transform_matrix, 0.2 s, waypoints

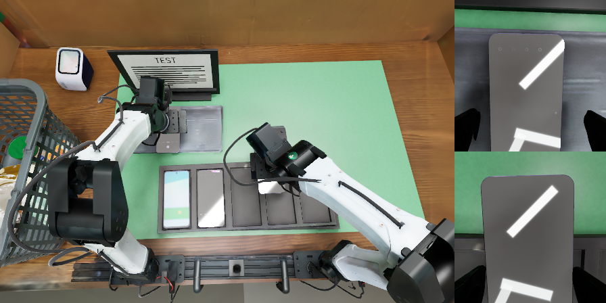R 267 -94 96, 30 -1 -95, 1 -100 2, 76. L 421 208 52, 36 -2 -93, -1 -100 2, 94. Camera 66 32 791, 33 -1 -94, -3 -100 0
right matrix: 0.954 0.012 0.299 0.267 0.016 -1.000 -0.012 -0.094 0.299 0.017 -0.954 0.096; gripper: 0.076
left matrix: 0.932 -0.011 0.362 0.421 -0.004 -1.000 -0.019 0.208 0.362 0.016 -0.932 0.052; gripper: 0.094

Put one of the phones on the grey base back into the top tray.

right matrix: 0.939 0.002 0.343 0.255 0.005 -1.000 -0.007 -0.121 0.343 0.008 -0.939 0.109; gripper: 0.064
left matrix: 0.944 -0.009 0.330 0.417 -0.009 -1.000 0.000 0.209 0.330 -0.003 -0.944 0.032; gripper: 0.095
